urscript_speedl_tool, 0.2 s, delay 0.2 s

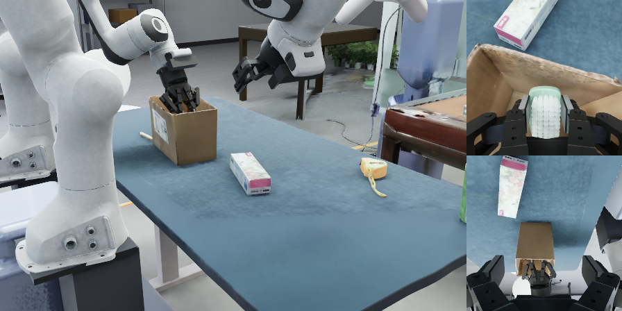R 47 233 1025, -36 70 61, -86 0 -50, 76. L -134 407 1382, 35 85 -39, -74 0 -67, 30. Camera 539, 0 36 93, 100 1 0

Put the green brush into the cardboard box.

speedl(in_tool([0.000, 0.000, 0.000, 0.00, 0.00, 0.00]), a=5) # right
rq_move(26) # right
speedl(in_tool([-0.002, 0.001, -0.002, 0.00, 0.00, 0.00]), a=5) # left
rq_move(255) # left
